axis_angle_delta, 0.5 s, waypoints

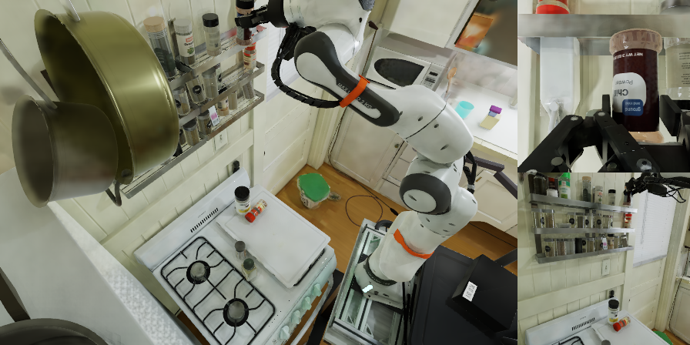R 655 -111 855, 91 -17 -37, 18 98 -1, 49. Camera 228 571 1165, 31 -55 -77, -87 -49 0

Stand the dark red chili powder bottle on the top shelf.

position: 5.5 -1.5 0.0; rotation: -0.45 -0.83 -0.32 1.0; gripper: 0.9
